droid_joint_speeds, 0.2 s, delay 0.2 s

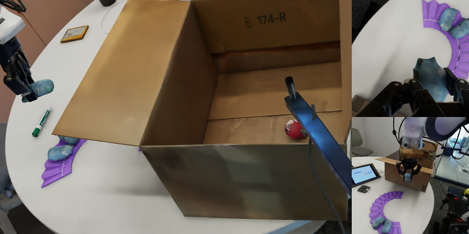R joints 17 11 5 -112 5 121 78, 537 237 311, -6 7 -100, 85 52 -2, 39. Camera -4 -561 871, 56 48 -67, 31 -88 -36

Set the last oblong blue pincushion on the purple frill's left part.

[0.09, 0.19, 0.03, -0.05, -0.01, 0.25, 0.15, 1.00]
